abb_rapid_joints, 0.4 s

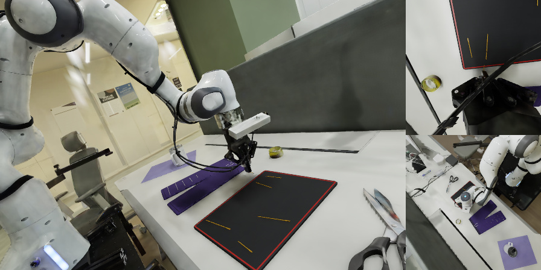R joints -33 39 19 -114 -20 149 -82, 584 -133 46, 0 2 -100, -99 15 0, 1. Camera 167 -677 353, 48 86 -20, 77 -52 -37
MoveAbsJ [-32.8,39.3,19.2,-114.1,-20.1,149.5,-82.1], vmax, fine, tool0;
g_MoveTo 0.8;

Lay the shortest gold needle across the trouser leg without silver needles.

MoveAbsJ [-22.4,32.3,20.1,-126.8,-23.6,155.2,-70.4], vmax, fine, tool0;
g_MoveTo 0.0;
